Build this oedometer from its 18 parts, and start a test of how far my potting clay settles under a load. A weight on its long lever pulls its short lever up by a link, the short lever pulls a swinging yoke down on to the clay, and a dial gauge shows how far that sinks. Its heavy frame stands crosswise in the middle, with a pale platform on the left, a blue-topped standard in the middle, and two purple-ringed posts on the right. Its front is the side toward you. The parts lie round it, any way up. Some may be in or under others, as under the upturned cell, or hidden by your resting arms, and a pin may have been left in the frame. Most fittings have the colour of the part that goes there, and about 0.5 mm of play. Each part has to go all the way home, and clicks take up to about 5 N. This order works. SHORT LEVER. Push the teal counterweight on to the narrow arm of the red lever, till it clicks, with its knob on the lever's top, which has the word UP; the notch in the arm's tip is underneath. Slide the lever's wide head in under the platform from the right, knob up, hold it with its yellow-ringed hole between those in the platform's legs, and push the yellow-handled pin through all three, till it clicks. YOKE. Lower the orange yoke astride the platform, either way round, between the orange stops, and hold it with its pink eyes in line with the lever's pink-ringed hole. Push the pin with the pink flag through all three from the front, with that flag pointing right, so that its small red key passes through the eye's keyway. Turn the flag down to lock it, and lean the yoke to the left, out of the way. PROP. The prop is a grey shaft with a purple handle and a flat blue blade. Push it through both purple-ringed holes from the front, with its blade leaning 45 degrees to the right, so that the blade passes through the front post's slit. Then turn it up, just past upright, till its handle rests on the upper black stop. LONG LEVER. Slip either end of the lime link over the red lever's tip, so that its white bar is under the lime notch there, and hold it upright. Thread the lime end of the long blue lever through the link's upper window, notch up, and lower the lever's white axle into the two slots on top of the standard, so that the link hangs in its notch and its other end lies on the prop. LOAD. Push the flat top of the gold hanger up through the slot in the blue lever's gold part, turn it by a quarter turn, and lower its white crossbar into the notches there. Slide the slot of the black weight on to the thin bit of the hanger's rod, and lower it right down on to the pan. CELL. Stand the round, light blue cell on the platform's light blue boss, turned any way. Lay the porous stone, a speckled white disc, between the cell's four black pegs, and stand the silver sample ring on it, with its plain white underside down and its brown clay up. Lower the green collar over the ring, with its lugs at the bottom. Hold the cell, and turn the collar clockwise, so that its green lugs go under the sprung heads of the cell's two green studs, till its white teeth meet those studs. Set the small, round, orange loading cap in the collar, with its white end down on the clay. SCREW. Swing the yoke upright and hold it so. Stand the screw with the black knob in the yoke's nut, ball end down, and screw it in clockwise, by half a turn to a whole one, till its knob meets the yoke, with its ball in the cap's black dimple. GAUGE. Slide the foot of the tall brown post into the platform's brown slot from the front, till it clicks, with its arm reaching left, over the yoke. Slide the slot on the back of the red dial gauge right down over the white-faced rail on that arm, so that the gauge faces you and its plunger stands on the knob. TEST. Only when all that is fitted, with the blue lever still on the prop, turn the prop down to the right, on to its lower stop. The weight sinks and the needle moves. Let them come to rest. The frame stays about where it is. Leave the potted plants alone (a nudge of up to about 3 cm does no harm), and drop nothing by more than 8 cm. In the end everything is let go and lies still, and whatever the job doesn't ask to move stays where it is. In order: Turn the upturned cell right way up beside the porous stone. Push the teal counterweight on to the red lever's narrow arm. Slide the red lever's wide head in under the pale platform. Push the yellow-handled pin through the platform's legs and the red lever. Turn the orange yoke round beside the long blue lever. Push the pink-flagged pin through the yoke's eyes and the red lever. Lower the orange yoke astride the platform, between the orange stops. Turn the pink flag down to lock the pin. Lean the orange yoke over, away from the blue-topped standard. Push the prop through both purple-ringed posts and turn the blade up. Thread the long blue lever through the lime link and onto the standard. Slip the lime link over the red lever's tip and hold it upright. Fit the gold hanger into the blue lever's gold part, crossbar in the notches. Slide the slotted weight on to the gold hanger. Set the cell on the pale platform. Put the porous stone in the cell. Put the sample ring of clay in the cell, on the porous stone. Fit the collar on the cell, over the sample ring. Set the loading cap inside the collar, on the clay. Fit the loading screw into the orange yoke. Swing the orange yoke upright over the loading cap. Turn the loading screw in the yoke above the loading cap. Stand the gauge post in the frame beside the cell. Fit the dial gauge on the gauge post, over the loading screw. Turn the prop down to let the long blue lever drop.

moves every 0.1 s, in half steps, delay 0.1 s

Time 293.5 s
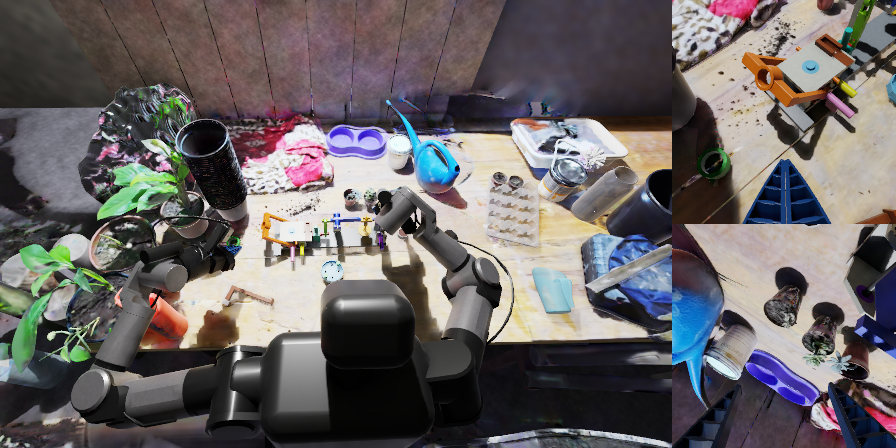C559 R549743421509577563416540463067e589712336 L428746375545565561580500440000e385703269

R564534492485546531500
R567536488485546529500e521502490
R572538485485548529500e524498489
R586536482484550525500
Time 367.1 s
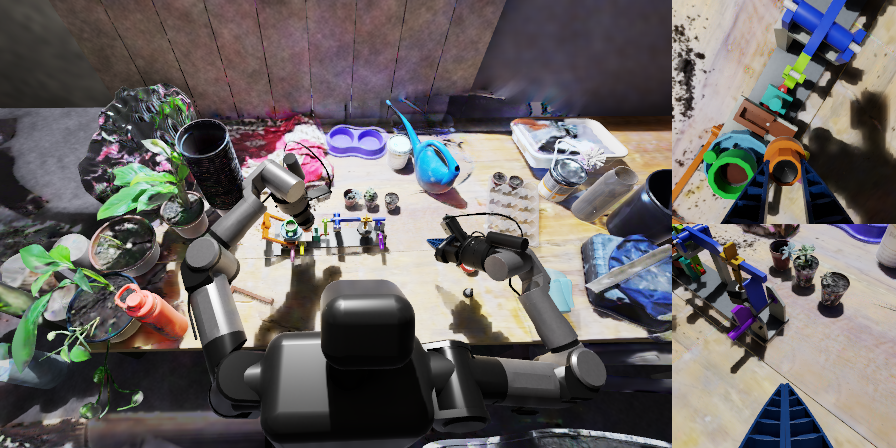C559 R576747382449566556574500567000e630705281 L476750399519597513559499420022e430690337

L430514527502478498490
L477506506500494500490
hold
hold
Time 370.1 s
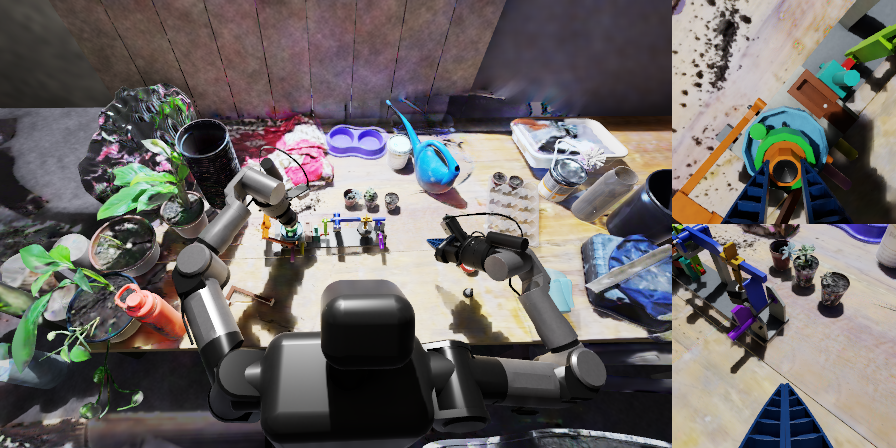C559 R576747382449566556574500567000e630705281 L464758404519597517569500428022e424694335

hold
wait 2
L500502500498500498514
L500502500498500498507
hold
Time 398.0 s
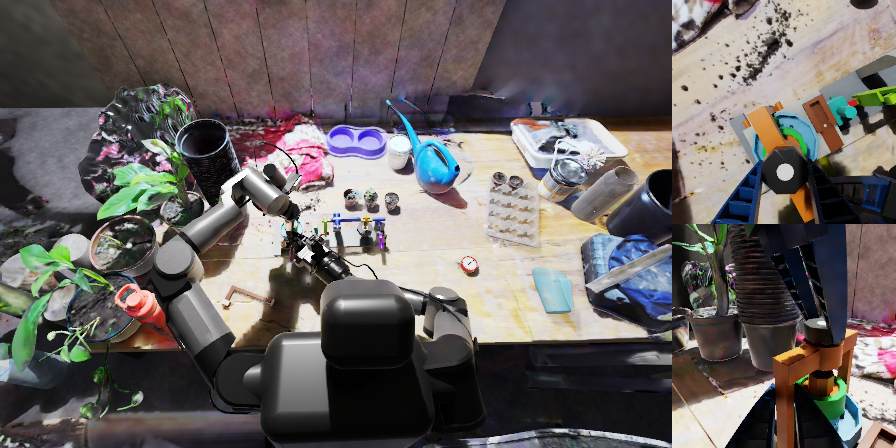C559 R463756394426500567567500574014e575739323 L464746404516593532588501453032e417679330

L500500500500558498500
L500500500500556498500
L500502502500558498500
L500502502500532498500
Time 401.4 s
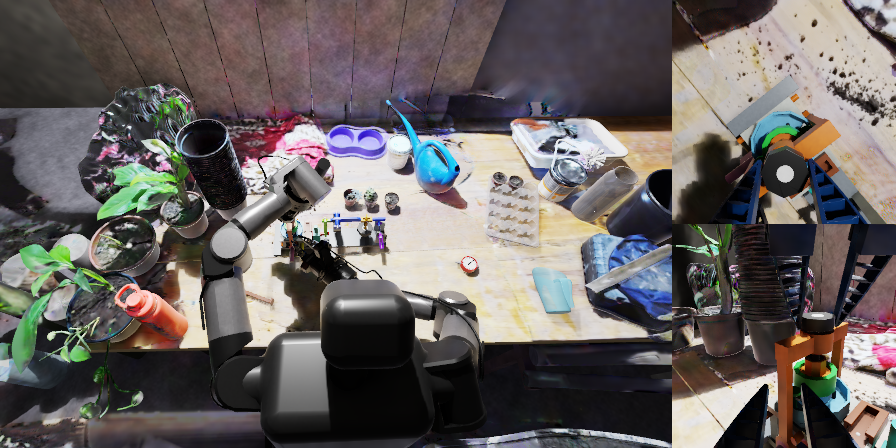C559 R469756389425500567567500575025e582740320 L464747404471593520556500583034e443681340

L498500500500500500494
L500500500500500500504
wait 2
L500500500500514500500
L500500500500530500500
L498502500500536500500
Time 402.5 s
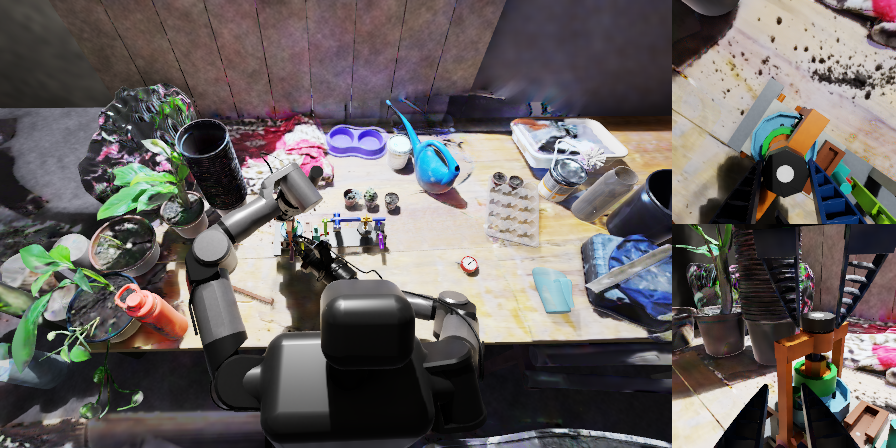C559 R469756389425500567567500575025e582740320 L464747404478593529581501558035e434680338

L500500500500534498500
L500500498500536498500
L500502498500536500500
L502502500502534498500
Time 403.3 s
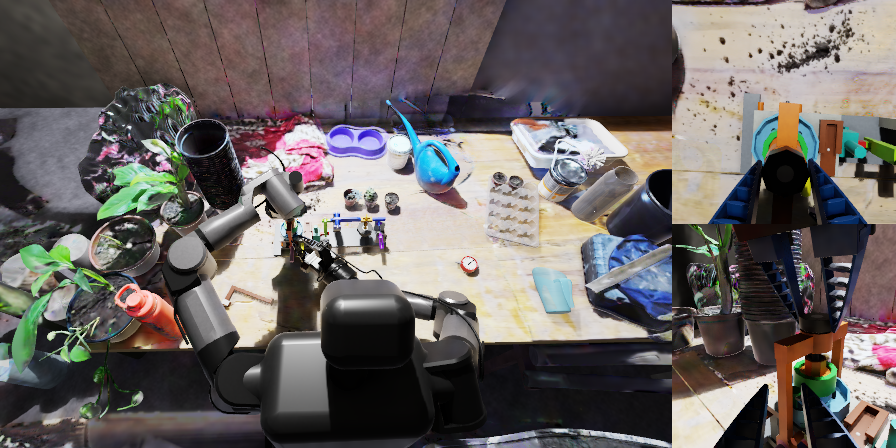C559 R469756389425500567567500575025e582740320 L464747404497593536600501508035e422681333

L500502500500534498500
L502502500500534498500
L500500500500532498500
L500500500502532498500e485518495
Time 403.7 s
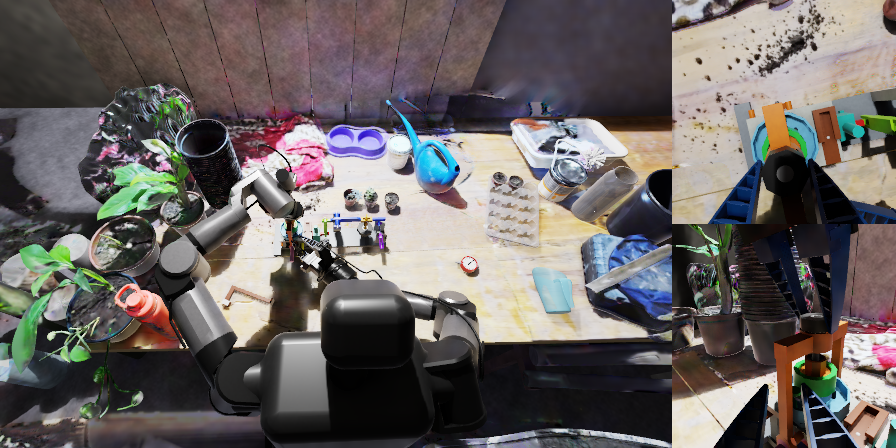C559 R469756389425500567567500575025e582740320 L464747404506593535598500481035e418682331

L500502500502534498500e487520494
L500502500500534500500
L500502500500532498500
L500502500500532498500
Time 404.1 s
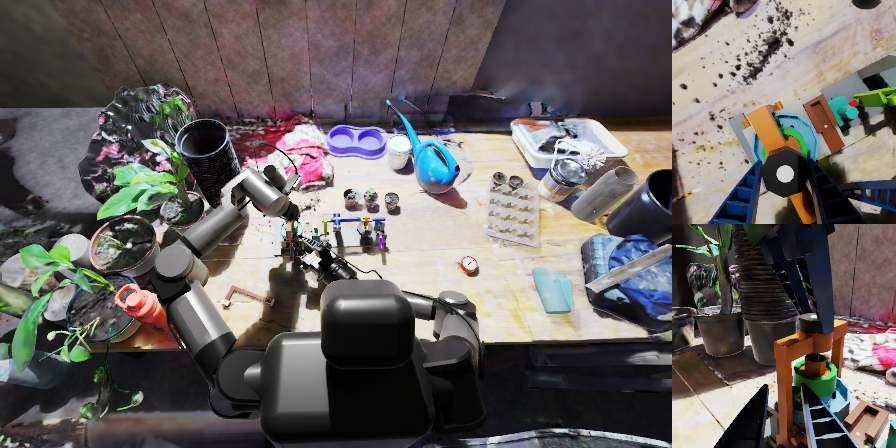C559 R469756389425500567567500575025e582740320 L464747404516593533590501456035e416684330

L500502500500532498500
L500502502500534498500
L500500500500500500500
L500500500500500500500
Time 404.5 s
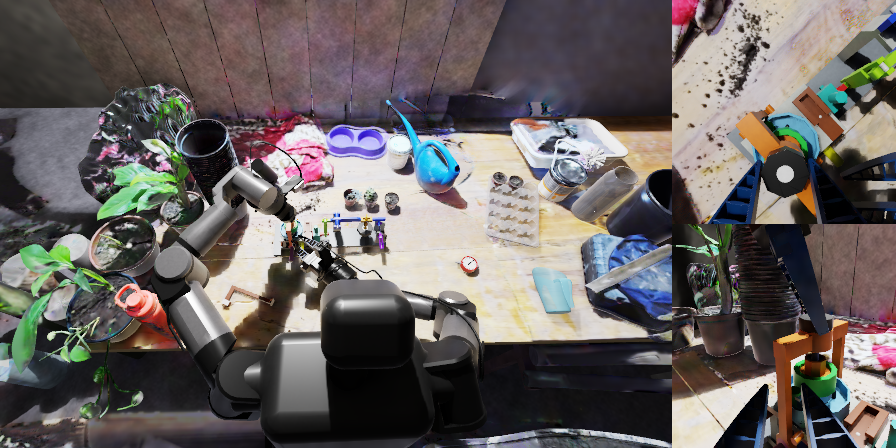C559 R469756389425500567567500575025e582740320 L464747404523593529579500439035e416686330

L500500500500514502500
hold
hold
hold
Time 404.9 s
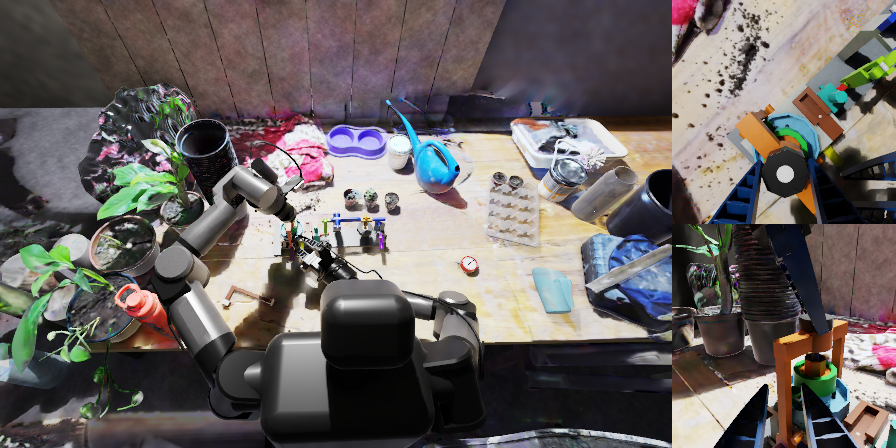C559 R469756389425500567567500575025e582740320 L464747404523593528577500436035e416686330

hold
L500500500500500500514
L500500500500500500511
L502500500500500500506
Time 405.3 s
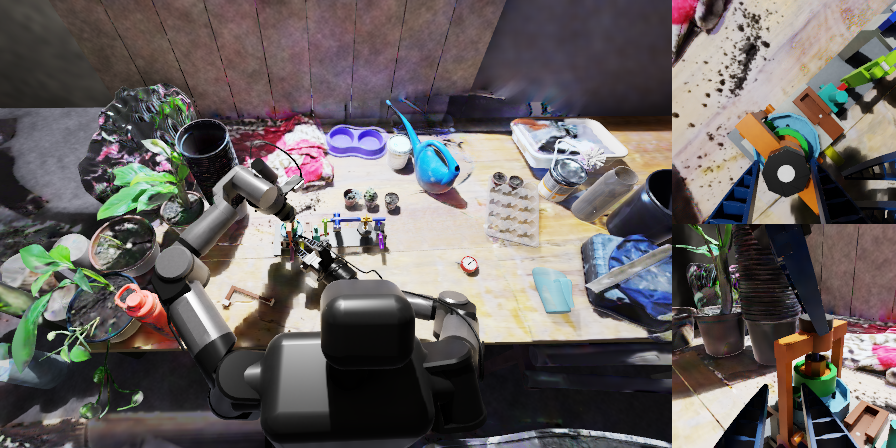C559 R469756389425500567567500575025e582740320 L464747404523593528577500436042e416686330

hold
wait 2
L499492496
L497484494
R515476517481506518500 L492466491
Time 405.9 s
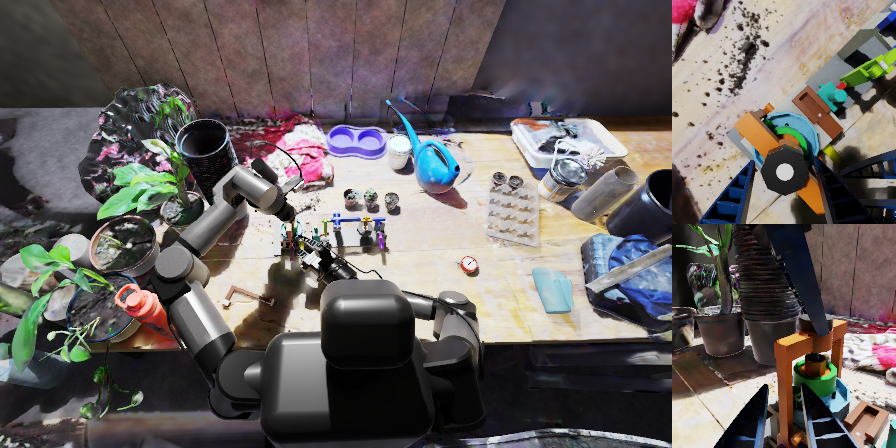C559 R469756389425500567567500575025e582739320 L464747404523593528577500436045e416685330

R533452537464512535500 L488454488
R537442546461514540500 L493468493
R530450543461512540500 L498490498
R524452542461512542500 L489512472491476498500
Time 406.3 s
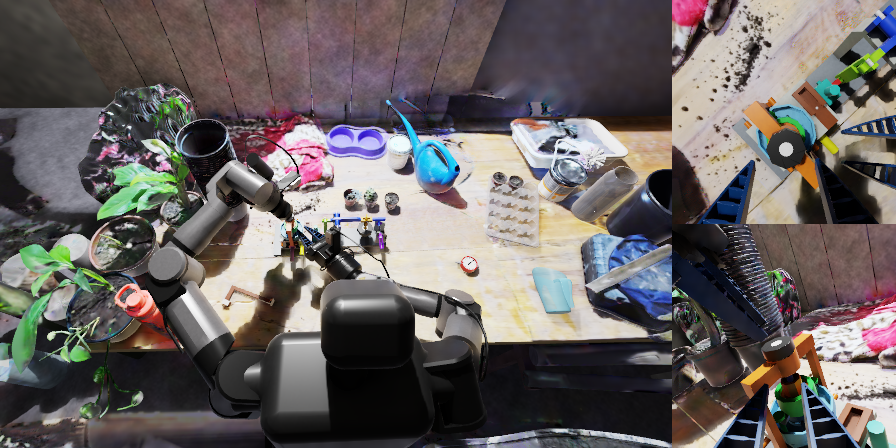C559 R475748396431501572568535565025e584738321 L463740402523593528577500436045e414682328

R522456541461512542500 L476524446482452493500
R519458537463510541500 L467534433479448496500
R519456535463510543500 L467534433477448496500
R520458533463510543500 L472534434477450496500
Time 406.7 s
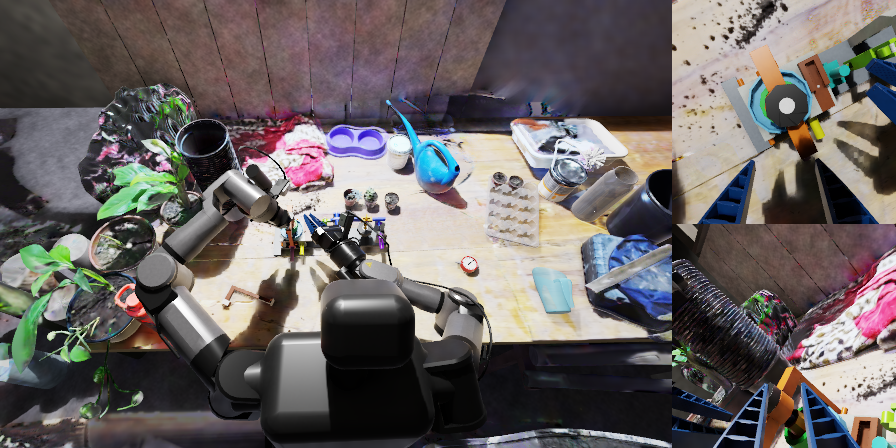C559 R480741404437503577556571543025e585737322 L459745392518595524594490466045e409682324

R520456529463510543500 L470536434479448496500e468516471
R521456527464508545500 L472538434479448494483e468520471
R521456525464508547500 L472540436479448494483
R527460525464508545500 L472542438479448494491
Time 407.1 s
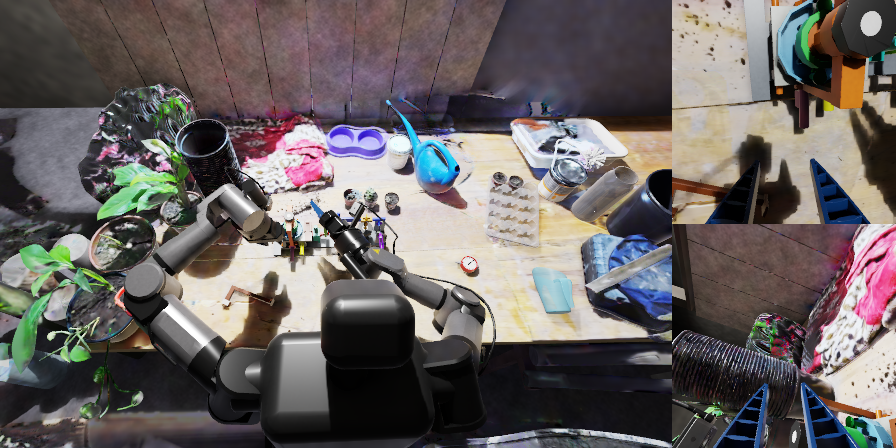C559 R485733410441505580530594515025e585736322 L453752379515598515598484508033e403684319

R529462523466508545500 L473546440479448494500
R537460524466510547500e499508494 L473550442477448496500
R539462521466510547500 L475552442477448496500
R542464521466510547500 L477552443479448494500
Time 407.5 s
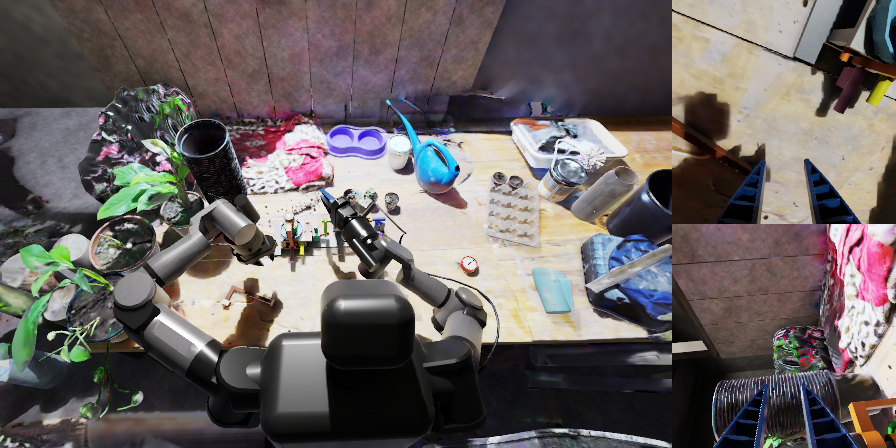C559 R492726415444508582496599488025e586736322 L448761367515599505586484548029e398686313

R549466521466510547500 L475554444477448494500
R559472522466514547500 L475554444477446494500
R569476522466516545500 L478554445479446494500
R575482519466516545500 L477554443477448494500e479520463
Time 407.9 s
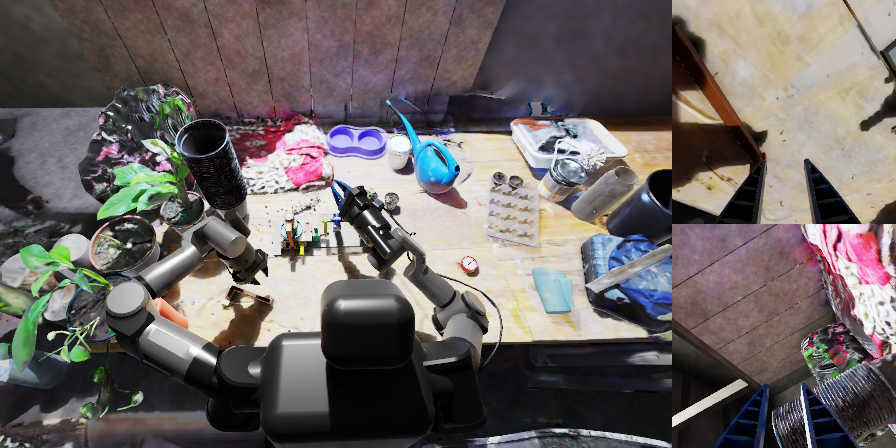C559 R503720419448511585461585465025e587737320 L444771356520598496559491580029e393687307

R583486517466518545500 L477554441477448494500e481520463
R594500515465522541500 L486532466487470496500
R600508514465524539500 L494510487496492501500
R603518509463526539500
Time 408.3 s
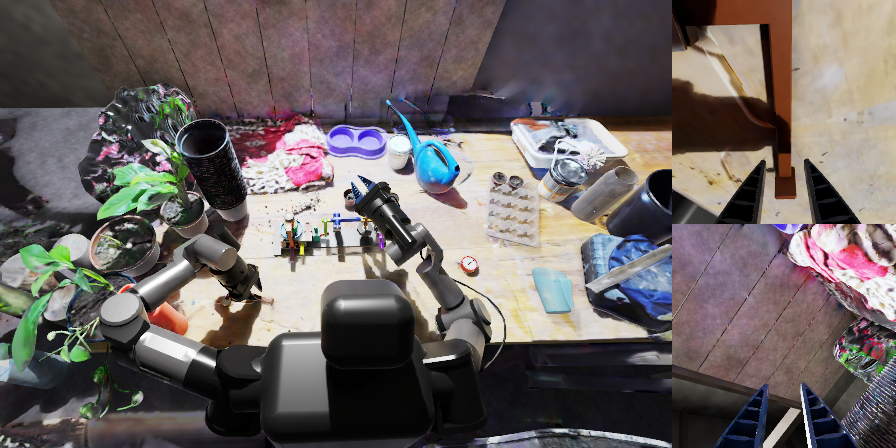C559 R520719422456519588431556454025e590738317 L440780348524597491535500594029e390690301

R607522505465526539500
R603530495464526537500
R602536491462528536500
R592538483464528537500
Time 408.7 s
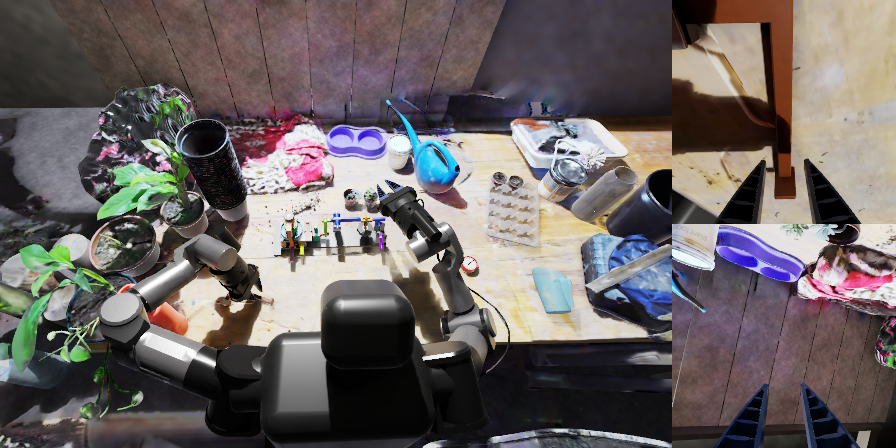C559 R541725422466533588411520458025e593739313 L440780348524597491534500594029e390690301

R587538478465526539500
R578542469463524539500
R573540466465526539500
R562538460465526539500
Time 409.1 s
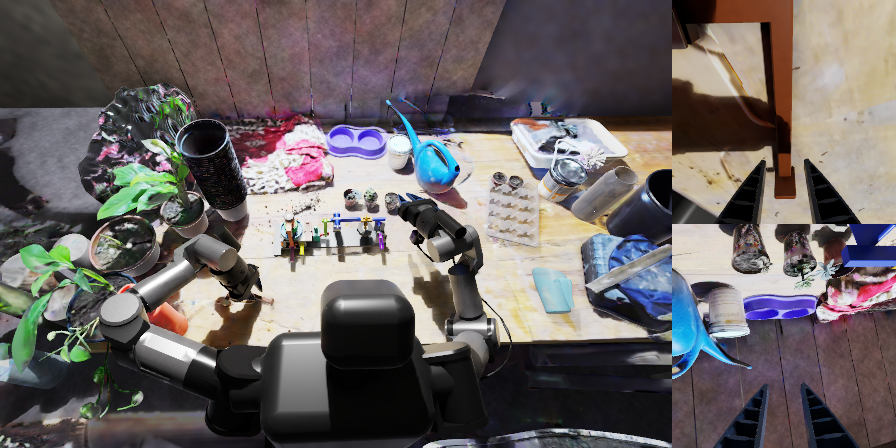C559 R559733417471548583404484476025e596741309 L440780348524597491534500594029e390690301

R553536456465524541500
R544530451467522543500
R539530448465522543500
R530526444465522543500
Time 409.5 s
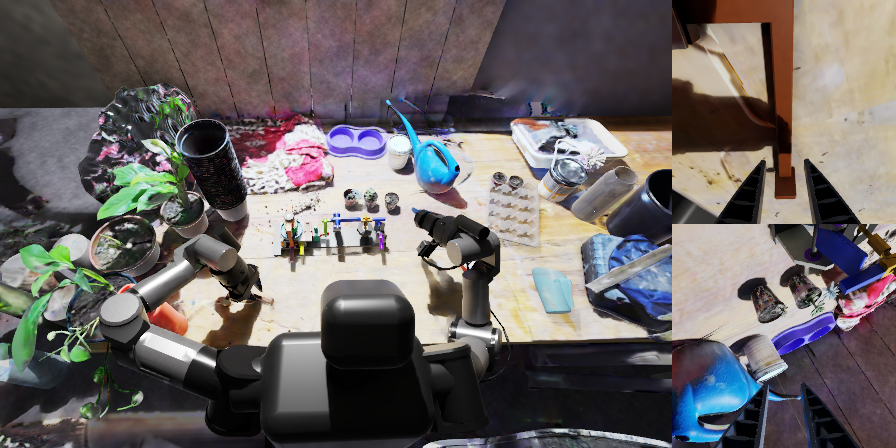C559 R569741407468560574412452501025e597742305 L440780348524597491534500594029e390690301

R526520442468522545500
R521516437468520545500
R519512436468518545500e522500467
R514508434468518545500e530496462
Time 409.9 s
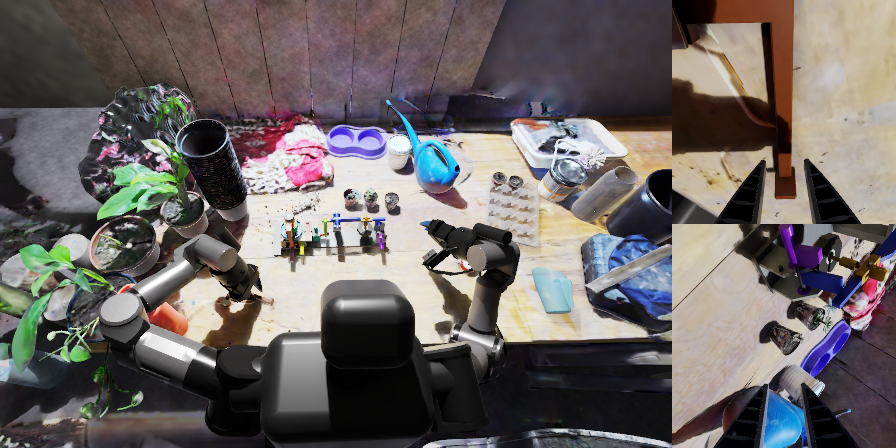C559 R574745394457565563435430528025e598744301 L440780348524597491534500594029e390690301

R519508429465520543500
R513504459480512526500
R506502491497502507500e506500489
Re505498495
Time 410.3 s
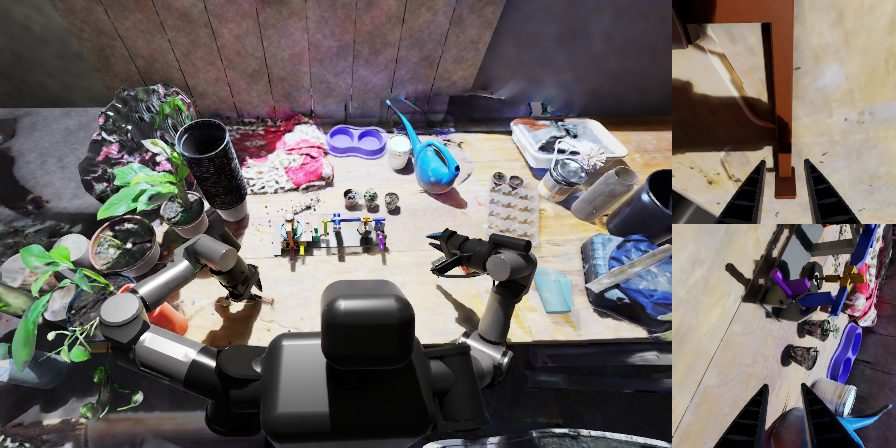C559 R576746383448564556456424547025e601744296 L440780348524597491534500594029e390690301

hold
hold
hold
L504520499500502498500
L509540496
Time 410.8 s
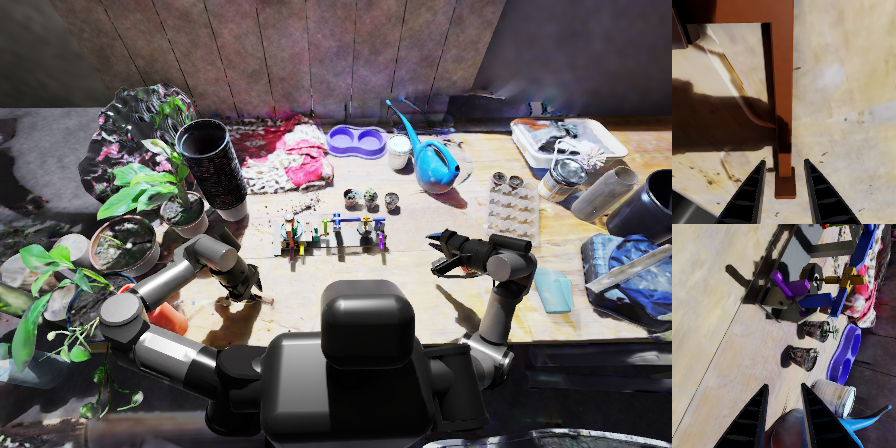C559 R576746383448564556456423547025e602743295 L440780348524597491535500594029e391690301

L509540492
L507526493
L502512498498498500472
L502506498498500500472
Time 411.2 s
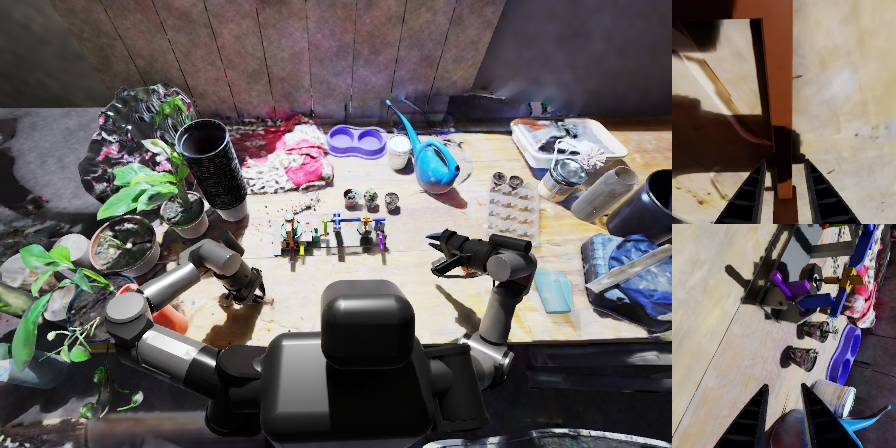C559 R576746383448564556456423547025e602743295 L442786347525596491535500594022e391693302

L500502500498500500486
L500502498498500500490
L500502498500500500490
L500502498500500500490
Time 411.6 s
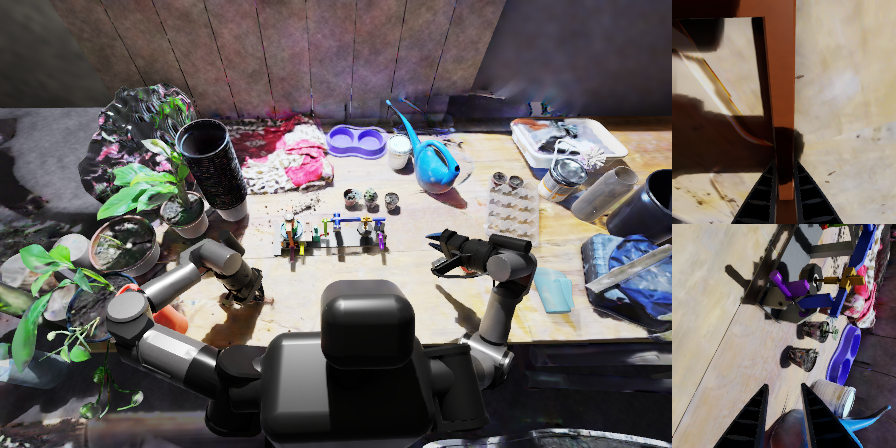C559 R576746383448564556456423547025e602743295 L442786347525596490535501594012e391693303

L500498498
L500492498
L500476500
L500462502
L501450504
L500444502
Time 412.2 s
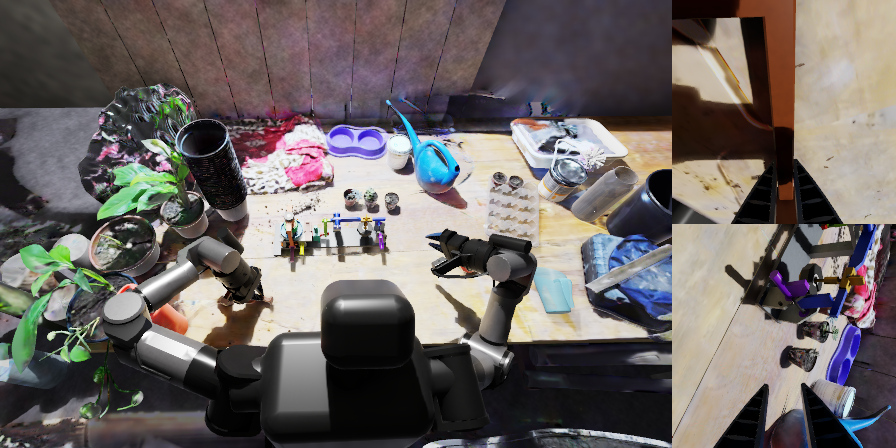C559 R576746383448564556456423547025e602743295 L442781347525596490535501594012e391691302

L501464504
L501486504
hold
hold
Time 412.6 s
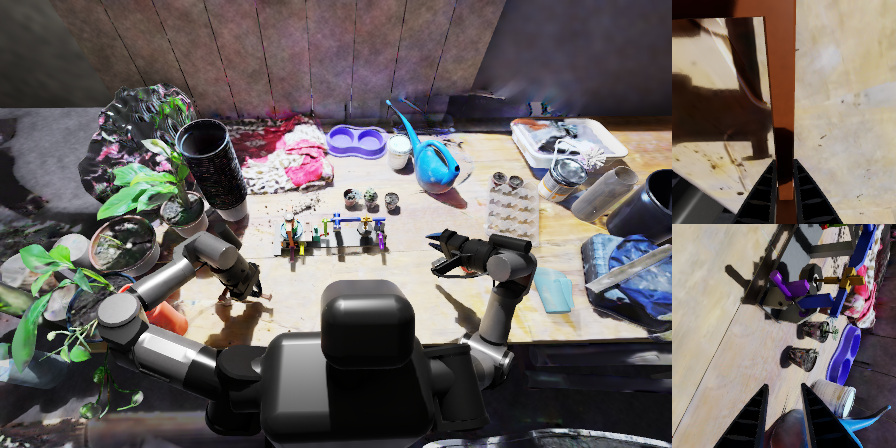C559 R576746383448564556456423547025e601744296 L442775347525596490535501594012e391688301

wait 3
R453512511500496502500 L514478520516512511490
R406524519500490502500 L525458538533524524490
R380526522503484504500 L537446548542530527490
R380524522503486504500e457518520 L537446548542530527490
R382528522503486504474e451518521 L539446546540530527490
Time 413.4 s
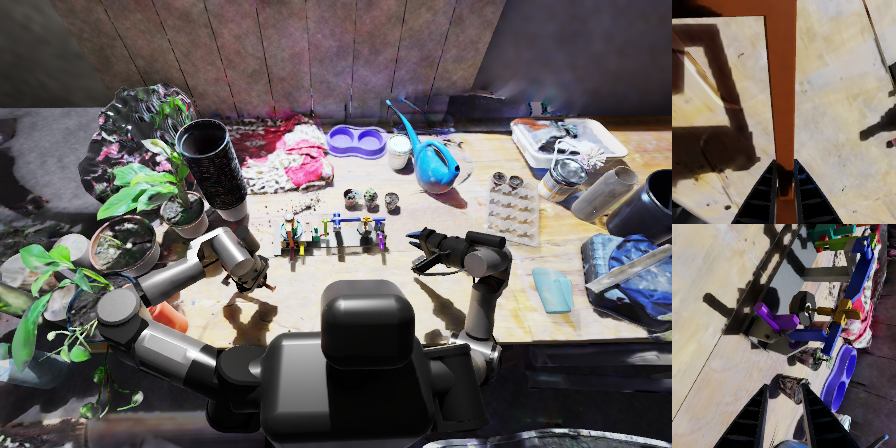C559 R559751387443563553454422543025e595747298 L446767355507599510550487586012e392685304

R384532521503484504474 L539446546540530527490
R386540521501486504488 L540450550540530527490
R388544521503486504500 L540454550540530527490
R390550518503486504500e429516513 L546462550540530527490
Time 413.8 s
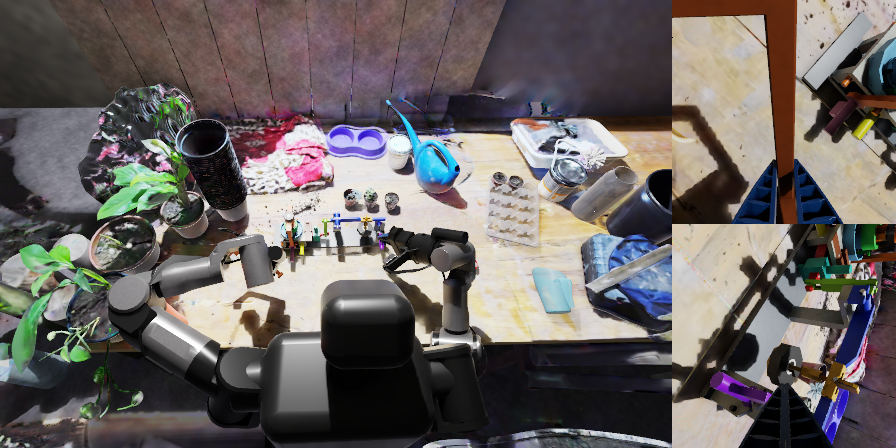C559 R536759392437561548452421537000e584750302 L453756365492592539570477568012e398684313

R393556518501486504500e433512514 L548470552538528528490e547526556
R393556518501486506500 L549486554538528528490e551532558
R398560519501486504500 L549498556538530530490
R398560519501486504500 L548512552536528530490
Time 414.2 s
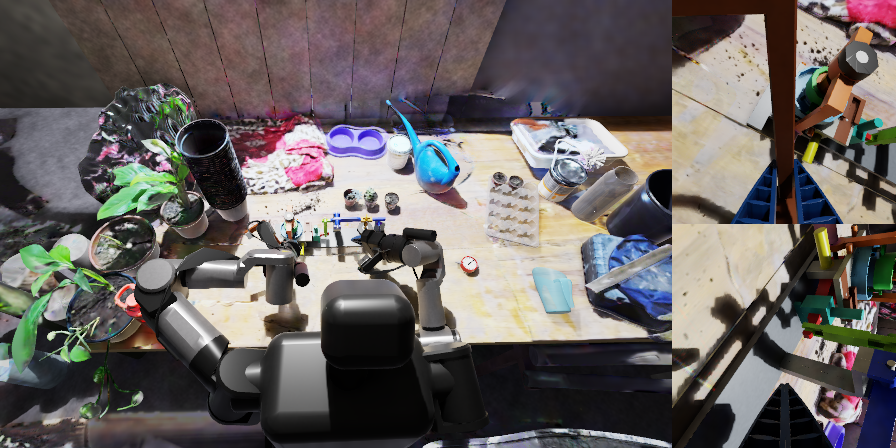C559 R515771396431559543450419531000e573752304 L462750378486573567586476544012e407689323

R398558519501486504500e476486533 L549520554536528530490
R439534509500492502500e505486526 L544530553536528530490
R484512501 L542534551538526530490
L542538549536526530490
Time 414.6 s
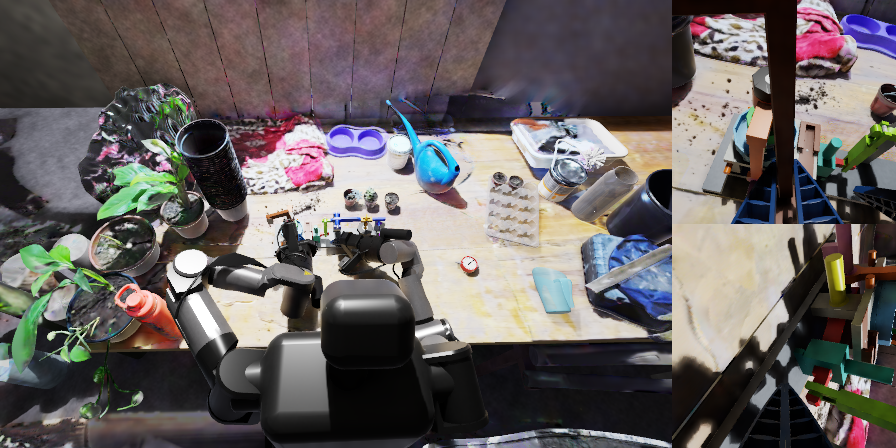C559 R499781399427557538450418527000e569751309 L472752390489546588597486520012e417698331

R498496502 L542538549536528530490
R500496502e518494507 L522526529520516519490
Re518494507 L503518504503504508490
L502504500
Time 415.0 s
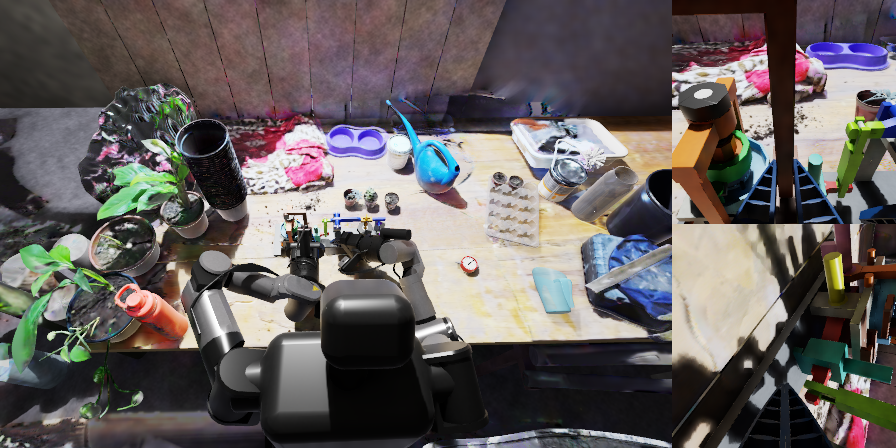C559 R499780399427557538450418527000e570750309 L478757398496527596600499504012e424705333

hold
R496498501
hold
hold
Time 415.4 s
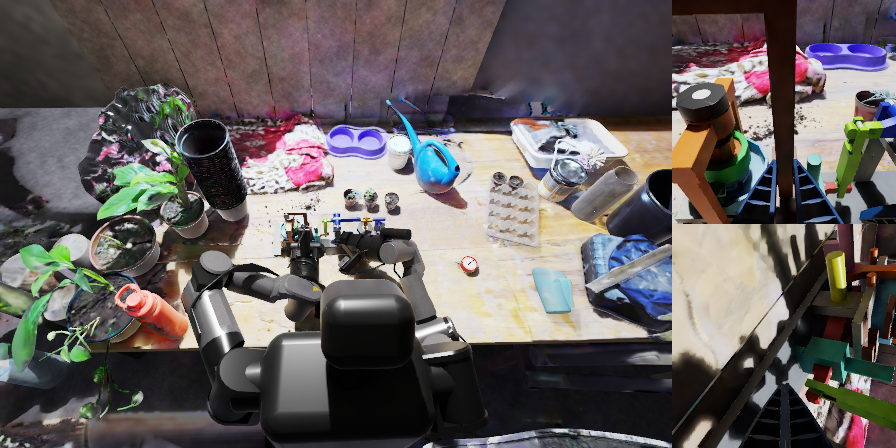C559 R499780399427557538449418526000e571750309 L479757398497526596600499504012e424705334

hold
hold
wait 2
R502510500 L499506506
R502518500 L498512511498498500490
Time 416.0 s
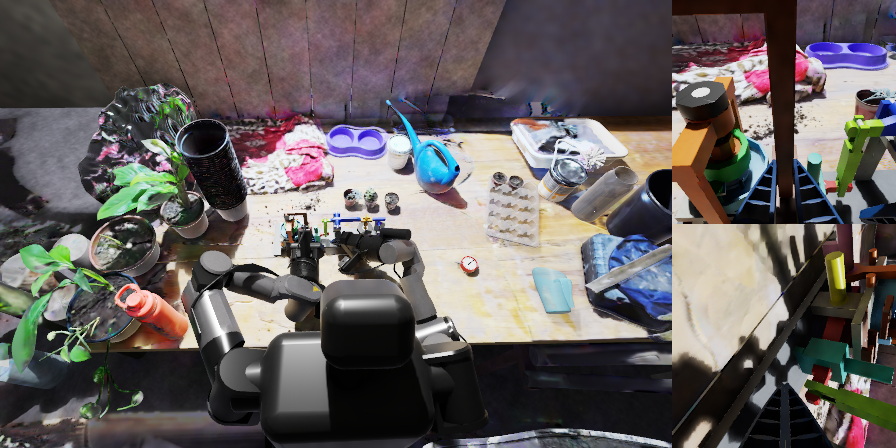C559 R499780399427557538450418526000e571750309 L479758398497527596600500504012e424706333

R502516498 L499508506
R499514496e515496503 L501508506e495516495
R499514496e519494503 L499510508e494520491
R504516497 L497510507
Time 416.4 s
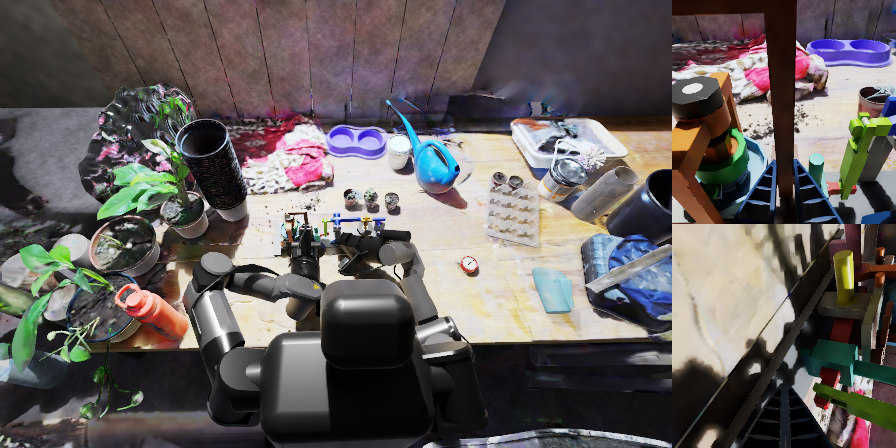C559 R499783399427557538450418527000e572750309 L478760400496527596600500504012e424707333

R502512498 L501502504
R503514495
R503516493
R504520491
